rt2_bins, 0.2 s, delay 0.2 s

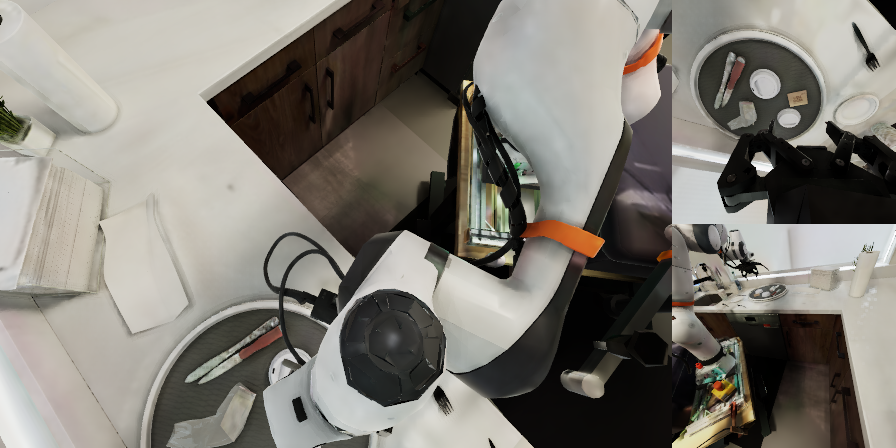R 393 641 194, 8 33 -94, -97 24 0, 87. Camera 405 522 737, 4 -29 -96, -99 -15 0

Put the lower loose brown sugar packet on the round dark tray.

1 128 128 128 128 128 128 0
